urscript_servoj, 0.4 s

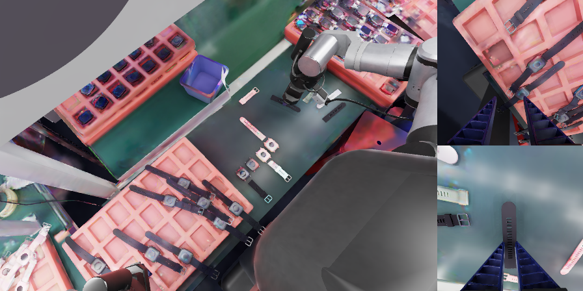R joints -30 -80 45 -82 -85 58 82, 327 -471 41, 0 0 -100, -26 97 0, 18. L joints -16 66 -12 -144 73 105 -32, 207 249 167, 0 0 -100, 87 -49 -1, 44. Camera 176 39 862, 24 -23 -94, -70 -71 0
servoj([-0.5156, -1.3938, 0.7845, -1.4251, -1.4802, 1.0102, 1.4351]) # right
rq_move(211) # right
servoj([-0.2815, 1.1486, -0.2130, -2.5047, 1.2686, 1.8355, -0.5596]) # left
rq_move(147) # left

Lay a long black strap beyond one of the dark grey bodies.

servoj([-0.5508, -1.3750, 0.8058, -1.5028, -1.4398, 1.0360, 1.2241]) # right
rq_move(255) # right
rq_move(148) # left
